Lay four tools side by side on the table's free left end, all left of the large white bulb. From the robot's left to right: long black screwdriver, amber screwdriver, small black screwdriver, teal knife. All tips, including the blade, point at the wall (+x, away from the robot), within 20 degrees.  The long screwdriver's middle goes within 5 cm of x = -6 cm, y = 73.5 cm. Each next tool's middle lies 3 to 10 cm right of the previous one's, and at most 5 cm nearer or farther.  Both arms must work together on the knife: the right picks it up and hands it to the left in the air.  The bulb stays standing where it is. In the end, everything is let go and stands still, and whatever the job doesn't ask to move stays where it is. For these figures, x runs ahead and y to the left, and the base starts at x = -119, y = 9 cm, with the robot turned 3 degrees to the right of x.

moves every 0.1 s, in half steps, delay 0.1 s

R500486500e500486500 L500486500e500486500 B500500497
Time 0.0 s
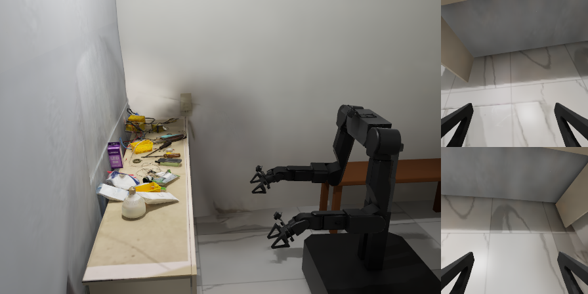C520 R546760790415552505496484599099e663738802 L557764653417554487494514599099e675739655

R498470498e498472498 L502472498e502472500
R498456498e498458498 L502460498e502458500
R498444498e498446500 L502446498e502446500
R498436498e498438500 L502438498e502438500
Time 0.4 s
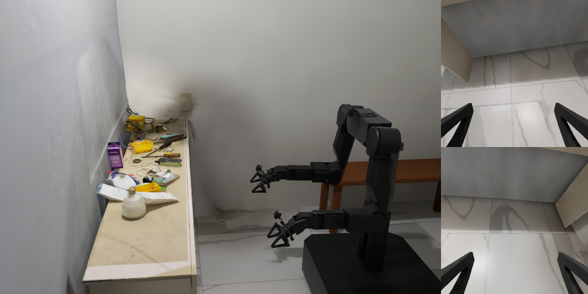C520 R546759790415552505496484599099e663737802 L557762654417554487494514599099e675738655

R498428498e498430498 L502430498e502430500
R496420498e498422498 L500422498e502422500
R496414498e498414498 L498414500e502414500
R496414500e498408498 L498414500e502408500
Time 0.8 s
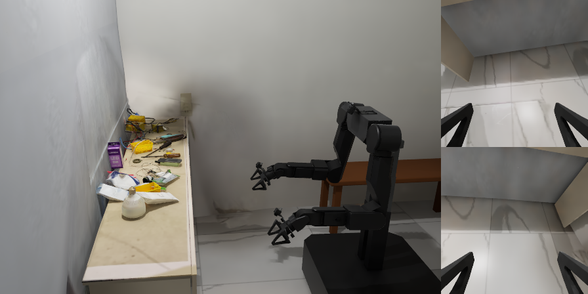C520 R546754790416553506497484599099e663733802 L558758654418556487494513599099e675734655

R496414500e500400498 L500414498e502400502
R496416500e500392496 L498412500e502392504
R496416500e502386492 L498412502e502384506
R496414500e503378490 L498412500e502376506
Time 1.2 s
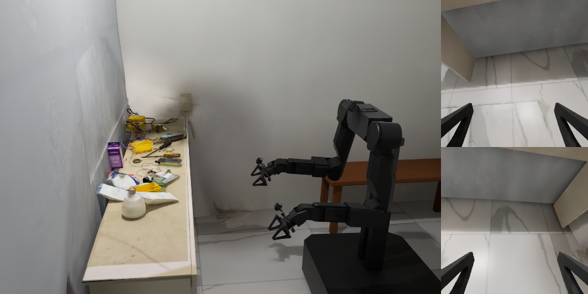C520 R547747790416554506497484599099e663730803 L558751653418556487493513599099e675731654

R494412500e503370488 L496410500e504370508
R494424500e503378486 L496424500e503376512
R492438498e503384482 L494436502e503384516
R494434498e503376482 L496434502e503376516
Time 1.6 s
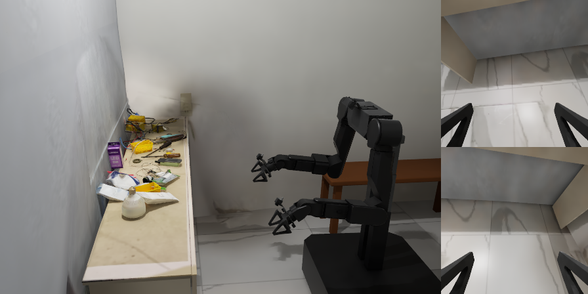C520 R547742790415553506497484599099e663727804 L558745653418555487493514599099e675728653

R494440498e503382482 L498442500e503382516
R494432498e503374482 L498434502e503374516
R494438498e503380482 L498440502e503380516
R494430498e503372482 L498432502e503372516
